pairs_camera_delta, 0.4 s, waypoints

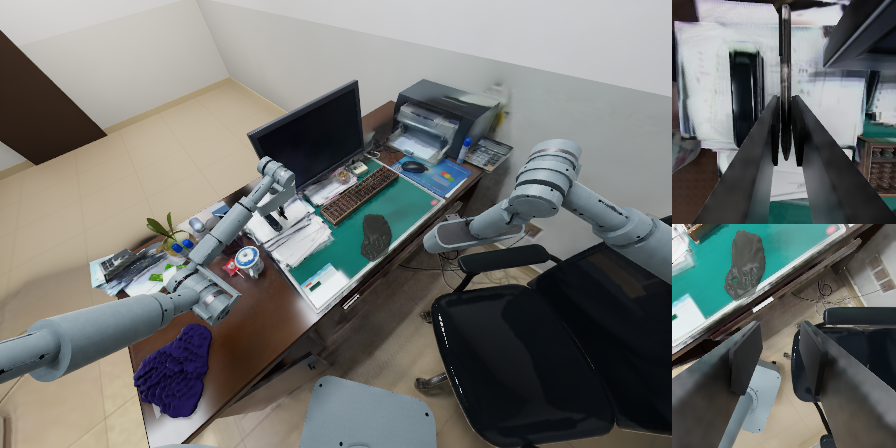R 275 58 584, 7 28 96, 99 -17 -2, 36. L -223 -48 912, -10 36 93, 74 -60 31, 10. Base. Head 14 54. Camera 777, -12 -59 -80

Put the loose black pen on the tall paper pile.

R: position x=+0 y=+0 z=+0 grip=-1 | L: position x=+1 y=+14 z=+24 rotation rx=-0.4 ry=+0.4 rz=+0.1 grip=-10 | base forward=+0 left=+0 turn_left=+0.0
